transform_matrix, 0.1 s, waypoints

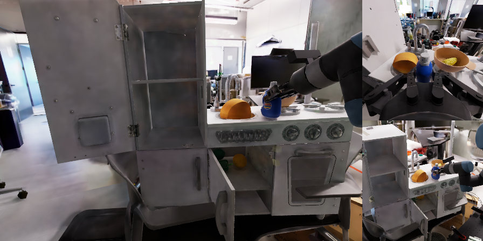R 689 -90 338, 89 -2 -45, -3 -100 0, 41. Camera 204 404 421, 93 -29 -23, -31 -95 -6
matrix: 0.452 -0.027 0.892 0.689 -0.015 -1.000 -0.023 -0.090 0.892 -0.003 -0.452 0.338; gripper: 0.041

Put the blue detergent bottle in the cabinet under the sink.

matrix: 0.456 -0.028 0.890 0.681 -0.012 -1.000 -0.025 -0.084 0.890 0.000 -0.456 0.376; gripper: 0.001
